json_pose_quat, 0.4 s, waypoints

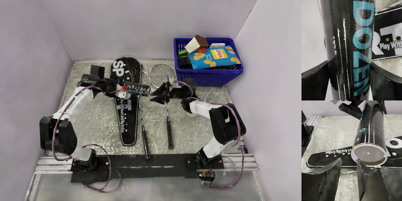R 305 -25 204, 4 100 -1, 100 -4 -2, 29. L 388 164 190, 44 -62 -65, -73 17 -66, 65. Camera -173 8 949, 52 -3 -85, -2 -100 2
{"right": {"position": [0.305, -0.025, 0.204], "rotation": [0.492, -0.515, -0.487, -0.505], "gripper": 0.029}, "left": {"position": [0.388, 0.164, 0.190], "rotation": [0.022, -0.490, 0.766, -0.416], "gripper": 0.065}}

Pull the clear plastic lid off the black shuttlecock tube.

{"right": {"position": [0.309, -0.017, 0.206], "rotation": [0.494, -0.508, -0.490, -0.507], "gripper": 0.028}, "left": {"rotation": [0.022, -0.491, 0.767, -0.413], "gripper": 0.024}}
